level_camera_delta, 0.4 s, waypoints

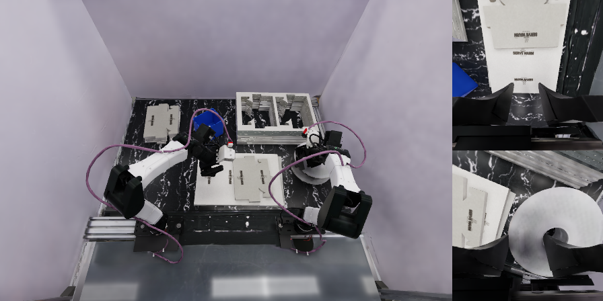R 376 851 462, -23 82 52, 93 3 35, 79. L -38 821 409, 56 83 1, 2 -1 -100, 60. Camera 956, 1 85 52, 100 -2 0

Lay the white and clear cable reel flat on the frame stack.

R502484506504501498458 L500499500500500500501
